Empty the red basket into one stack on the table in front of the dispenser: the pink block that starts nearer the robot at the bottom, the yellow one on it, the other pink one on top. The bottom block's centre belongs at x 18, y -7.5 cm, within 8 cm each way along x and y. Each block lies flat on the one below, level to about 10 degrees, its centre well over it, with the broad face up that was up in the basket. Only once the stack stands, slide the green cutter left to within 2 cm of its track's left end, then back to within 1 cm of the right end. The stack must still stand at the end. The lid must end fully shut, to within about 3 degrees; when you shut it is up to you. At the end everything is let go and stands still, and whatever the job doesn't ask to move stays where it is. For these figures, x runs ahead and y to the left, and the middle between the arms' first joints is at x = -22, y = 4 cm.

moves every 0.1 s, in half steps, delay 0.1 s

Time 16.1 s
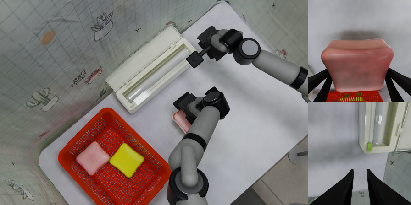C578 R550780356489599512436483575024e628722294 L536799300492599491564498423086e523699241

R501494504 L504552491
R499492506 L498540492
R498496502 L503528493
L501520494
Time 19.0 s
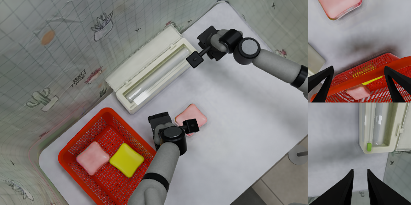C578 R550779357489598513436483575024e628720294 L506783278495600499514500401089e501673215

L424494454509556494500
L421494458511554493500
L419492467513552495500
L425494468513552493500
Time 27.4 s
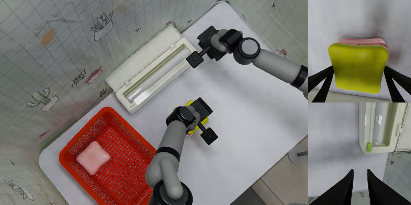C578 R550779357489598513436483575024e628720294 L538801299512599508424514437089e511691233

L484432493
L470420486
L434428464499492504500
L406440447499486504500
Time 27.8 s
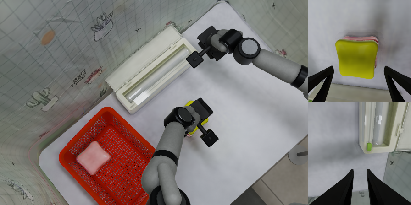C578 R550779357489598513436483575024e628720294 L535789296512599508424515437089e509684229

L383464444497464503500
L383478453498446500500
L391488463498440500500
L400494465494442501500
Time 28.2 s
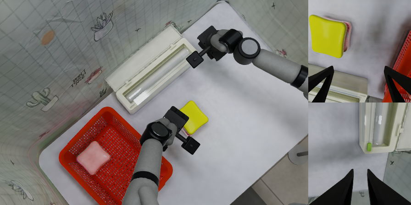C578 R550779357489598513436483575024e628720294 L514783287509599510444513418089e501675218

L400498465493440504500
L401500461492440502500
L401500459492440500500
L401500459492440500500
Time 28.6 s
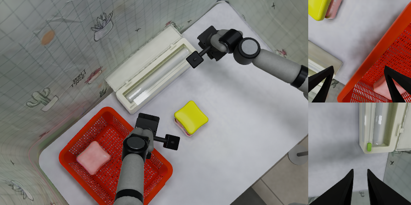C578 R550779357489598513436483575024e628720294 L492782280505599510487511401089e497674209

L401500461492440500500
L404496466492440500500
L407498468494440499500
L408498465494440499500
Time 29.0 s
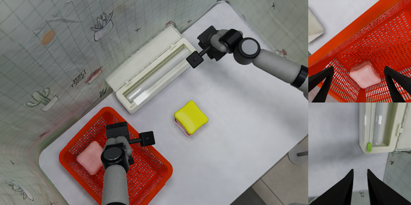C578 R550779357489598513436483575024e628720294 L472782274500600509529508405089e494675204

L416500464493446497500
L426500470493450497500
L441506474495458497500
L454514480495466495500
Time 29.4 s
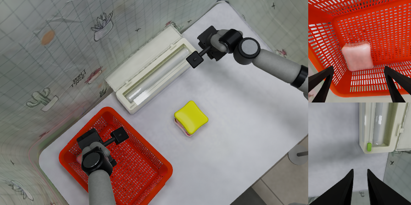C578 R550779357489598513436483575024e628720294 L456782268497600506557507418089e492678203

L472530486495476495500
L483542489497484495500
L504552499499492494500
L510554506
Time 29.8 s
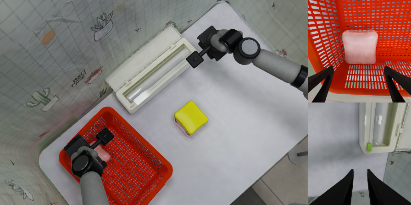C578 R550779357489598513436483575024e628720294 L449789265497600503569505428089e491684204

L506544507
L500532510
L500514510
L503502512
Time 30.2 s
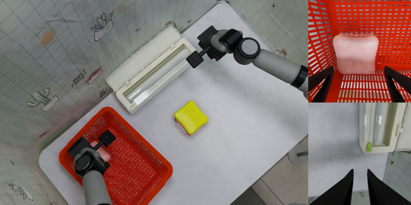C578 R550779357489598513436483575024e628720294 L450797264498600502571502429089e491690207

L500496510
L500496510
L501496512
L500496510
L499496506
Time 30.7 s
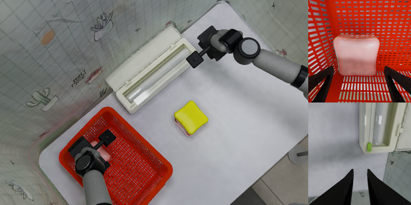C578 R550779357489598513436483575024e628720294 L450797265498600503571503429089e491690207

hold
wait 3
L496510501
L494520501
L498530498
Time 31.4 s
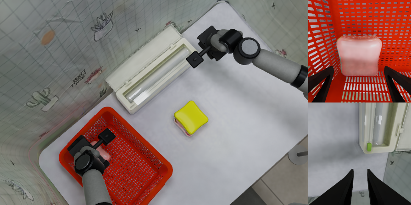C578 R550779357489598513436483575024e628720294 L449798266498600503570504429089e491691208

L506536499
L506534501
L504534501
L502532502
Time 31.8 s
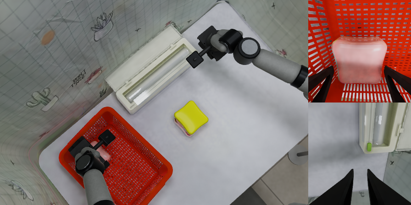C578 R550779357489598513436483575024e628720294 L448804266498600503570504429089e491696210

L504530499
L506520499
L504508501
L502502502500500500481
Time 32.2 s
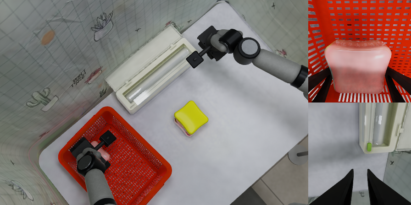C578 R550779357489598513436483575024e628720294 L449808266498600503570503429089e492699211

L500500500500500500481
L502502500500500500485
L502502500500500500485
L502502500500500500485
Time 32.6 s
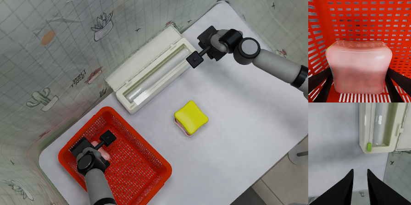C578 R550779357489598513436483575024e628720294 L448808266498600503570504429085e492698211

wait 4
L500478498
L500454500
L496414501
L487384499
L502376498
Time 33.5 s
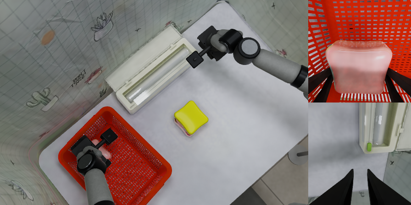C578 R550779357489598513436483575024e628720294 L450798267498600505569505428085e491692208

L520384498
L568422509495502497490
L600454518
L632482530497506497490
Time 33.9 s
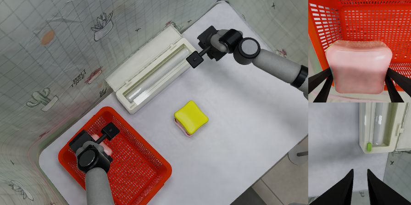C578 R550779357489598513436483575024e628720294 L460778269498600503570504428085e493676204

L637494535500506500490
L639498534500506500490
L637494537500508500490
L638496539500506500490
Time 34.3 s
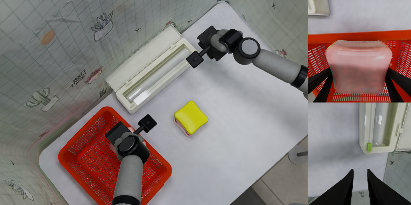C578 R550779357489598513436483575024e628720294 L485779274498600503567503426085e496673207

L639494544500506500490
L629498547500506498490
L617504545
L603512549
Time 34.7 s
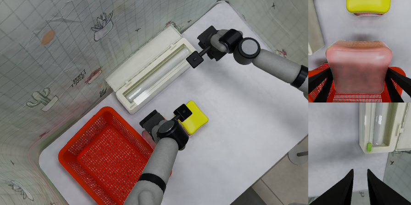C578 R550779357489598513436483575024e628720294 L511778283498600503564504424085e501675217

L597514556500502500490
L585514559
L583516557
L563524543
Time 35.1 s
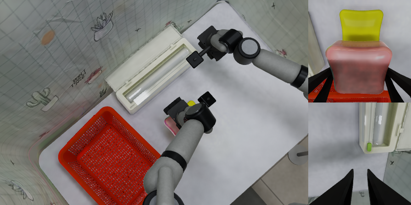C578 R550779357489598513436483575024e628720294 L530781296498600504564504423085e509683230

L548532532
L522542516
L505546505
L500540498
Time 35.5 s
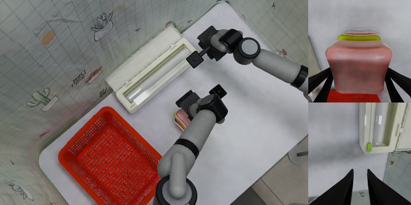C578 R550779357489598513436483575024e628720294 L537788300499600503564503423085e514690236

L498532498
L502524502
L500520502
L500514500
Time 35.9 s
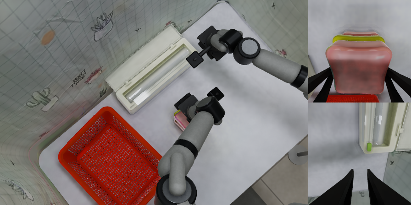C578 R550779357489598513436483575024e628720294 L536793300499600503564503423085e515694237

L500504502
L500500502500502500514
L498500502500502500505
hold
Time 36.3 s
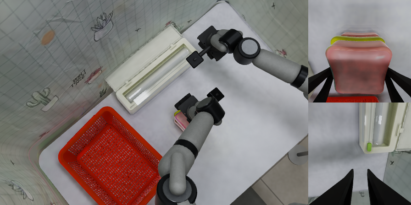C578 R550779357489598513436483575024e628720294 L537794300499600503564503423087e515695237

hold
hold
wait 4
L502502498
hold
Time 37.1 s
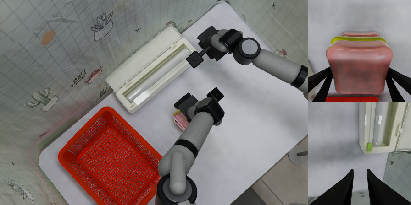C578 R550779357489598513436483575024e628720294 L536794300499600503564503423089e515694237

hold
L502478500
L502456500
L489434496
L472424494
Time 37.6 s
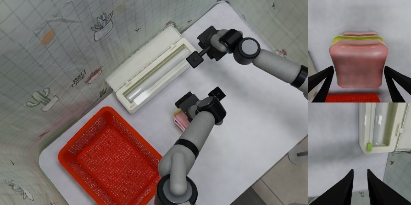C578 R550779357489598513436483575024e628720294 L537788300499600503562503422089e513689235

L431432485
L403440477
R481512506492500494500 L385450464500496500460
R463524510485500487500e421492514 L379458453500496502460
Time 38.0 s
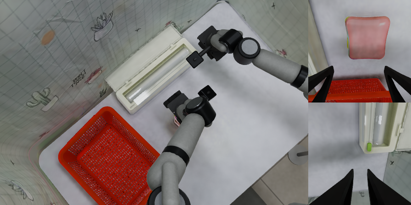C578 R550780358491599512437485576024e623720295 L521776296500600503563502422074e507678227

R444528505482498486500e397490515 L388468439498498500460
R433520505483496487500 L392476430498498500460
R454522504490498494500 L399484424500498500461
R470530492 L398486422500498500478
